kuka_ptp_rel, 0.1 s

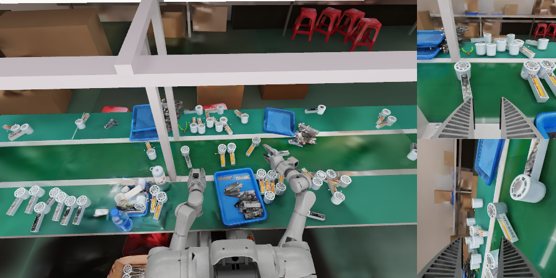R joints -65 -8 28 -106 117 -40 -54, 663 -301 153, 88 29 -38, -36 -12 -93, 64. L joints 79 6 17 -140 -29 65 40, 564 121 100, 87 -1 -50, 0 -100 2, 47. Camera -121 78 1242, 63 -2 -78, -2 -100 1

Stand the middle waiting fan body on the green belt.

R: GRIP(65.4)
L: PTP_REL {A1 1.86, A2 1.82, A3 -1.91, A4 -1.90, A5 -2.03, A6 -0.23, A7 -0.31}
L: GRIP(47.2)
